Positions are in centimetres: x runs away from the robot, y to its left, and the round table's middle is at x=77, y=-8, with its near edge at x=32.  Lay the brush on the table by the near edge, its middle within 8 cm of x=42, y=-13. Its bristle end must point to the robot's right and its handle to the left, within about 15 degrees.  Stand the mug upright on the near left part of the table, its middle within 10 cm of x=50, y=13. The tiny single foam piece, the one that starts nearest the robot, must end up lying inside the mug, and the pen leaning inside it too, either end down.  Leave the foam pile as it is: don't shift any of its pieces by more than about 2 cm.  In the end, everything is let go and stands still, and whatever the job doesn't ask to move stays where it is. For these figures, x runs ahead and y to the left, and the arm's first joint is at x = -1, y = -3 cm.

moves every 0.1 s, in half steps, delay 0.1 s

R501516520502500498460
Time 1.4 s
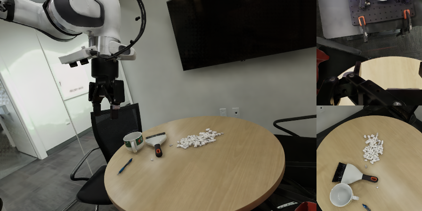C515 R452537369475594478424496565088e387451299

R503534540502502496460
R502552560504502496460
R501564574504504494462
R499570582504504494471
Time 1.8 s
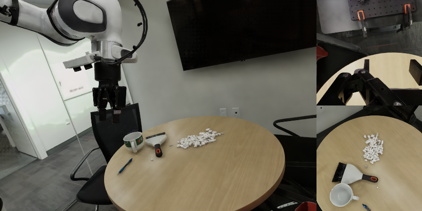C515 R453541373477595479424496565060e389451301

R498550562502504496481
R498550562502504496491
R500550566504506496500
R501556576506506494500
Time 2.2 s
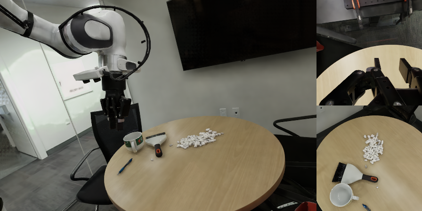C515 R453551383480596481424497565036e394450309

R500546560504506496500
R500550562504506496500
R500552568504506496500
R501558578506506494500
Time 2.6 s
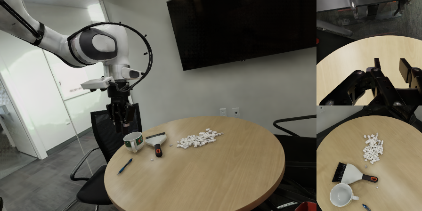C515 R454559392482597483425497566036e397450315

R500546564504506496500
R500548566504506496500
R503548572504506496500
R505554580504506496500
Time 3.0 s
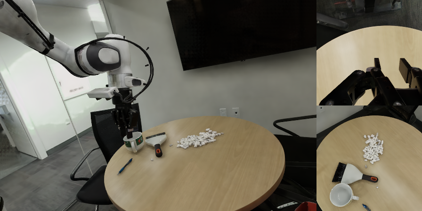C515 R454566399484598485425498566036e401450321

R504542568504506496500
R504548570504506496500
R505550574504506496500
R505556582504506496500
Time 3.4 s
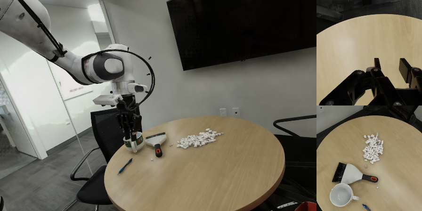C515 R455574409487598488426498567036e405452329

R504546568504506498500
R503550572504506496500
R505552576504506496500
R505558582504506496500
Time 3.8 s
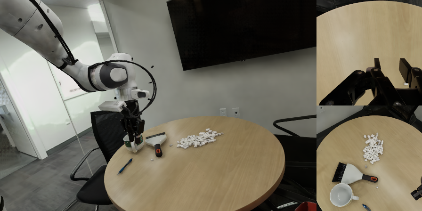C515 R455582418489599490427499568036e409454337

R504546568502506496500
R504550570504506496500
R505552574504506496500
R507558583504506494500
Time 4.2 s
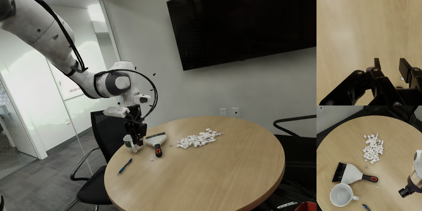C515 R456588426491599492427499569036e412458344

R506548569504504496500
R506552570502504494500
R507556573504504494500
R509560581505506492500
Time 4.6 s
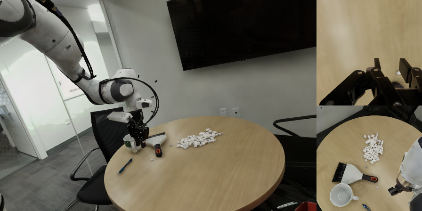C515 R456597436493600495428498570036e415463353

R510548567502504494500
R510552569502504494500
R512552569503504492500
R514552569503504492500
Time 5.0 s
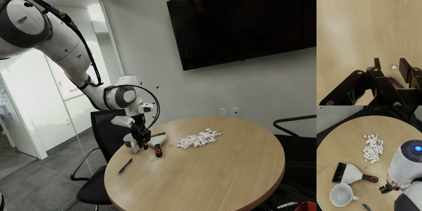C515 R456604445495600497429498571036e418469361

R512550565503504492500
R511536549500502494500
R511530541500502494500
R512524537500502494500
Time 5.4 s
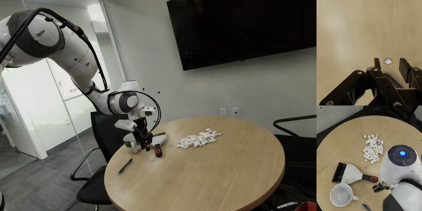C515 R456611452496600499430498571036e419474367

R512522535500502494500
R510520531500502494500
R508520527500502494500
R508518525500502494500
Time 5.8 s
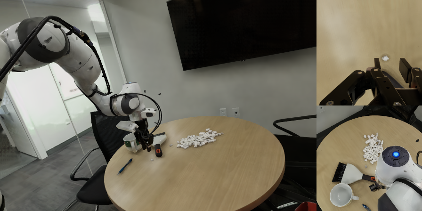C515 R457613456497600499430498571036e420477369

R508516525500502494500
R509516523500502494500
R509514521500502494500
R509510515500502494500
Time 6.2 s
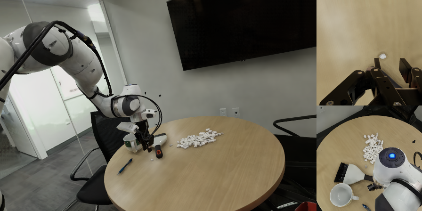C515 R457615458497600500430498572036e420479371

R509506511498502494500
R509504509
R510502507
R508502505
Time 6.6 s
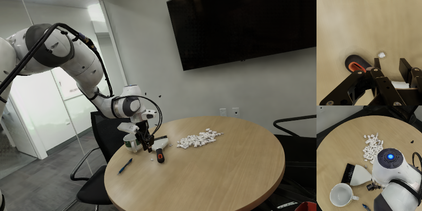C515 R457616459498600500430498572036e420480372

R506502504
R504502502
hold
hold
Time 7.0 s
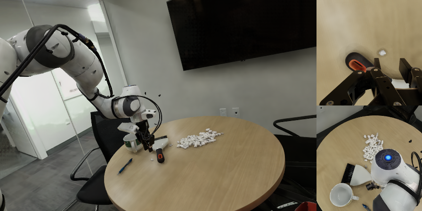C515 R458616460500600500431500572036e420480372

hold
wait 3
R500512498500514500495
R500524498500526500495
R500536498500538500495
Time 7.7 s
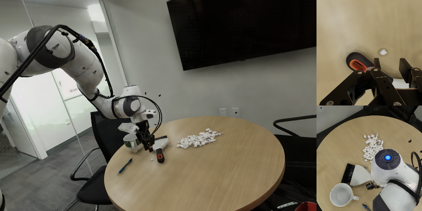C515 R458617459500600499435501576030e420481373

R500544502502542502500
R499548508504538502500
R499548510504530502500
R499540512504522502500
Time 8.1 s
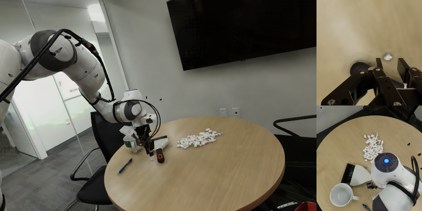C515 R459623458500600498449502586030e420484375

R499534512506514502500
R499528512506508502500
R499524510506506502500
R497522510504504502500
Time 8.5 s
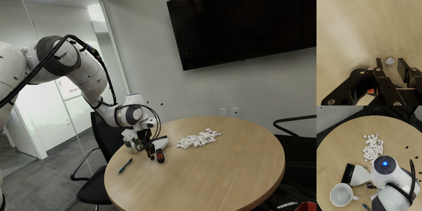C515 R459628458500600498453502588030e420487378

R497522510504504502500
R497522510506504502500
R497518510506504502500
R497512508506504502500
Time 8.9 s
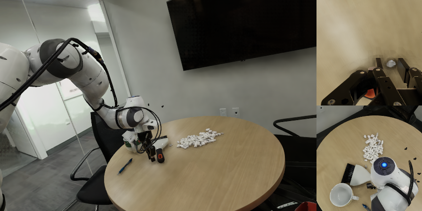C515 R459630458500600498453502588030e420489378

R497506508504504502500
R497504508504504502500
R497502508504504502500
R495502508504502502470
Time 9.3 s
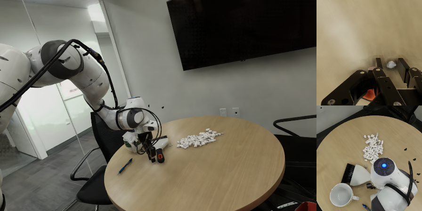C515 R459631459500600498454502589030e420489379

R498502506504502500470
R498502504504500500474
R500502500502500500484
R498502498500498500489
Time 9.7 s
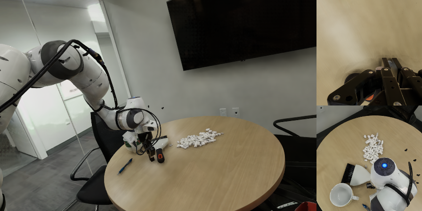C515 R459631460500600500456500590011e420489379

R498502496500498500489
R498502496500498500489
R498502496
R498502496
R498502496
R498502496
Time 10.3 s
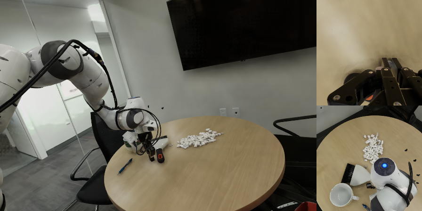C515 R459631460500600500455500589011e420489379

R498502496
R498502496
R498502496
R498502496
R498502496
R498502496
R498502496
R498502496
R498502496
R498502496
R498502496
R498502496
R498502496
R489484513502494500490
R478466529502488498490
R458432555504480494490
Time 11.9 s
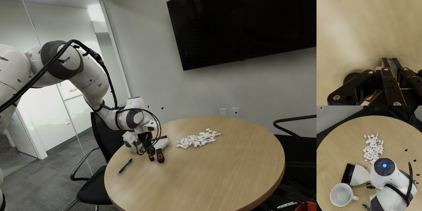C515 R458631460500600500454500589011e419489379

R445402579506472492490
R438376592507468490490
R438366592505466488490
R438370592503464488490
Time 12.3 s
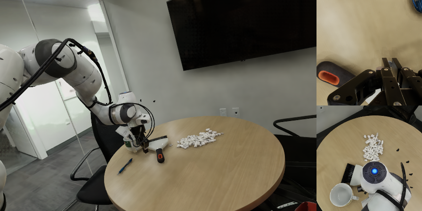C515 R448619475504600507441497581011e414486379

R438378592503464488490
R444410587501468490490
R453438577499474492490
R466460564497478492490
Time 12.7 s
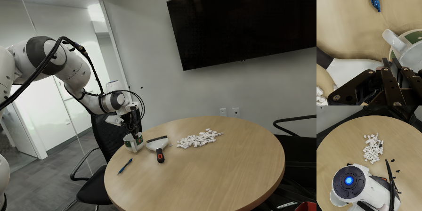C515 R437604489506599512428496569011e408484379

R478476557497482492490
R493488540496488494490
R498498534496490494490
R500502530496492494490
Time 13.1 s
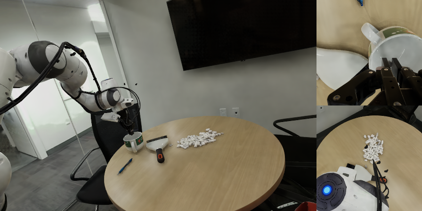C515 R432602496507599514423497564011e406487381

R498502530496492494490
R498502528496494494490
R498500524496494494490
R501498522496494496490
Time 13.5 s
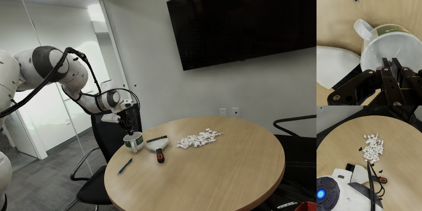C515 R430605499508599515421497561011e406490383

R503496520496494496490
R503496520496496496490
R505494518496496496490
R505492512496498496490
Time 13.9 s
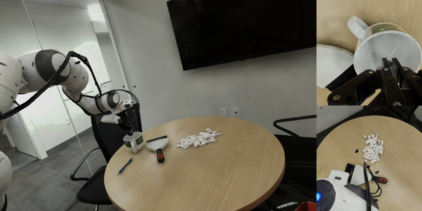C515 R429606501508598516419497559011e405492385

R507490508496498496490
R510490505494500496490
R512488503494500496490
R512488503494500496490
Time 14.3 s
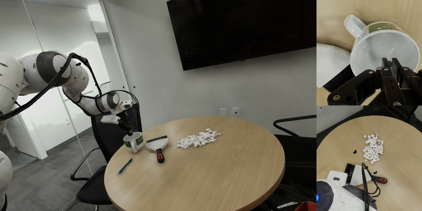C515 R428606502508598516419497559011e405493385

R512488503494500496490
R510490503
R506494502
R504498500
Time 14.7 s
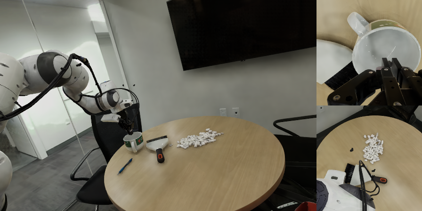C515 R430604502510599514418500558011e405493385

hold
hold
hold
hold
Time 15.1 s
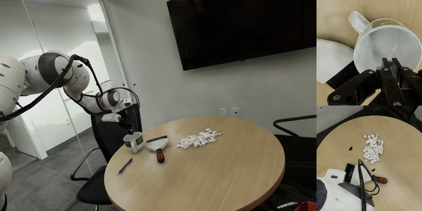C515 R430605502510599513419500559011e406494386

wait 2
R502518502
R506538506
R507558510
R509564515
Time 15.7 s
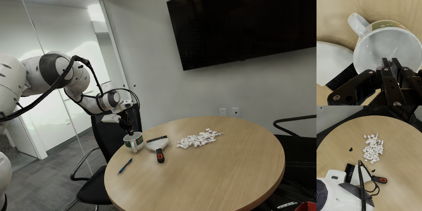C515 R430608502510599512419501559011e406495386

R509562519
R509552521506498498490
R509536521506498498490
R507528518506498498490
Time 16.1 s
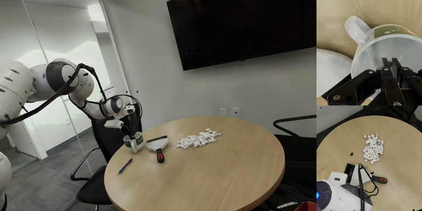C515 R431617502510599511419501559011e407501389

R507520518506500498490
R507518516506500498490
R507520516506500498490
R507522516
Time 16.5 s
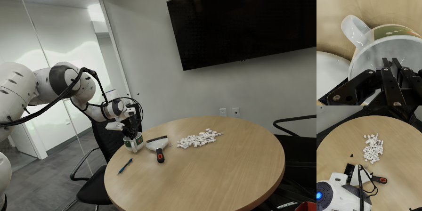C515 R431620503510599511419501559011e407504390

R507522514
R505516514
R505510512
R505504512506498498514
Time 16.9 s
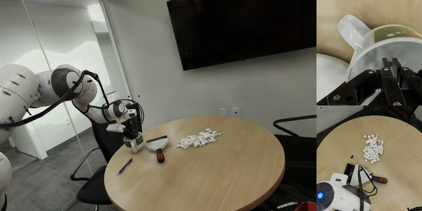C515 R431622503510599511419501559011e407505390

R505502512506498498510
R505500510506498498510
R505500510
R504502506
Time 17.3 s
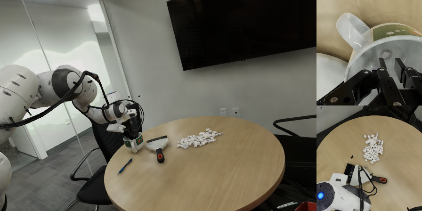C515 R431622505510599513419500559021e407506391

R504502502
hold
hold
hold
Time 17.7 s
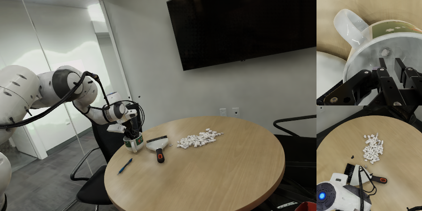C515 R432622505510598514419500559021e407506391

hold
hold
hold
hold
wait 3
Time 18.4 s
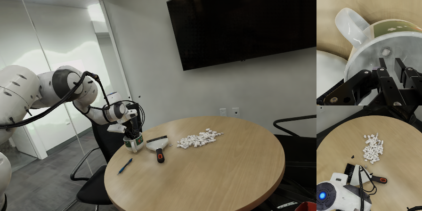C515 R432623505510598514419500558021e407505390

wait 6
R496472496
R493448492
R489406481
R484376471
R479378428490498505515
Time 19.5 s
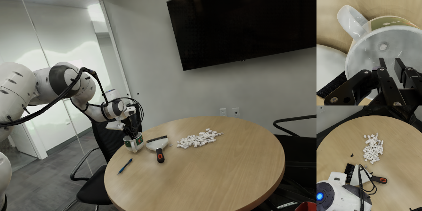C515 R431613506511598517419499558021e407499388

R473392390481494509515
R470438370477490513512
R469476366477488515500
R468504372477488517500
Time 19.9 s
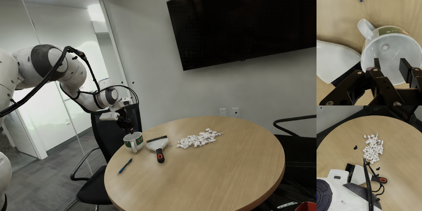C515 R429600493509599510416502555036e406486381

R474512404483492513500
R475522416483492515500
R475532422483492515500
R473540418483490517500
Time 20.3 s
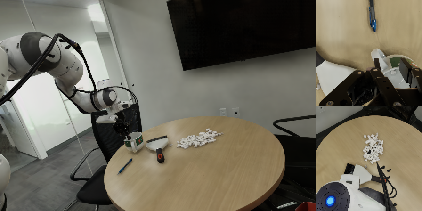C515 R427605479504600501414503550036e407480376

R478530438487492513500
R480534443487492513500
R479536447487492513500
R477538448487492515500
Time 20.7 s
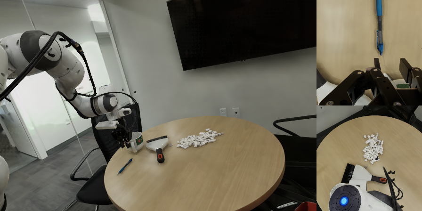C515 R425611470501600495412503547036e408479376

R481538455487494513500
R484524473491496511500
R485522483493498512500
R485522487493498512500
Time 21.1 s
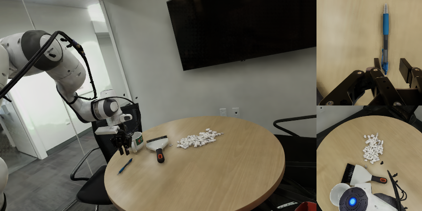C515 R424616462499599490410503543036e409479375

R485522489493498512500
R487522491493498510500
R486520495493498510500
R486518497493498510500
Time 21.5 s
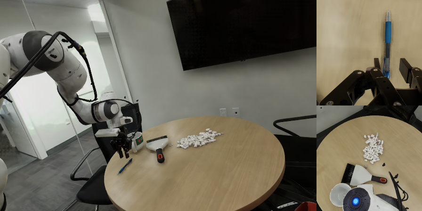C515 R424619459497599487409503541036e410480376

R488518497493498510500
R488518497495500510500
R490514501495500510500
R490510503497500508500
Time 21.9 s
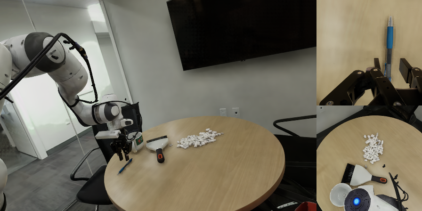C515 R423622457496599485408502540036e410481376

R489506509497502508500
R489504511497502508500
R489504511497502508500
R489504511497502508500
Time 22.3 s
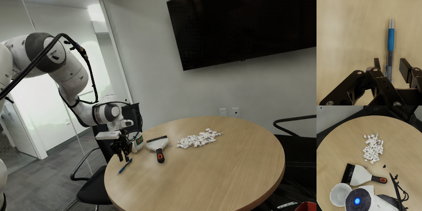C515 R423622456495599484408502540036e410481376

R493502512498502506500
R497502512
R499502510
R499502508
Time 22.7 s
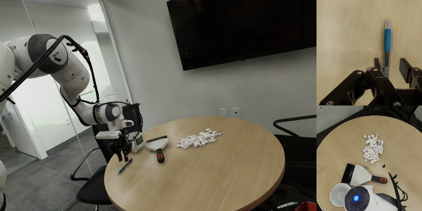C515 R422622457493598484409500541036e411482377

hold
hold
hold
hold
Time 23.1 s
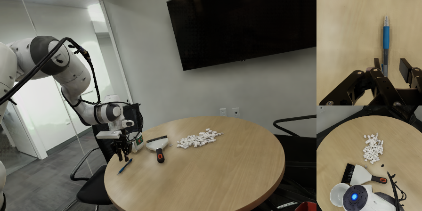C515 R422623458492598484409500541036e412483378

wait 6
R500512496
R498522496
R498532496
R498530496
R500530500
